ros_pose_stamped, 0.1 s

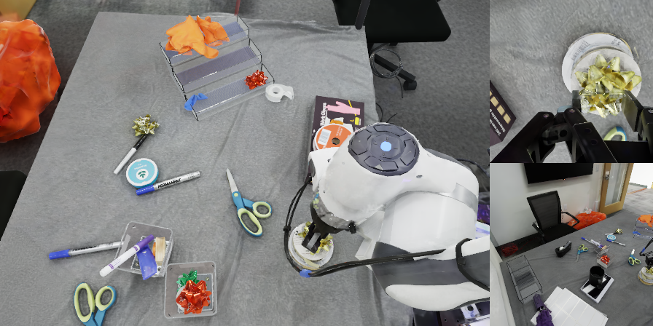R 403 -52 101, 1 -1 -100, 53 85 0, 46. Camera 539 137 742, 3 -46 -89, -100 -7 0
pose: {position: {x: 0.4026, y: -0.0517, z: 0.1015}, orientation: {x: 0.273, y: 0.962, z: -0.004, w: 0.006}}
gripper: {position: 0.0456}

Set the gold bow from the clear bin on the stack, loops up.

pose: {position: {x: 0.4031, y: -0.0624, z: 0.1269}, orientation: {x: 0.284, y: 0.959, z: -0.002, w: 0.002}}
gripper: {position: 0.0460}
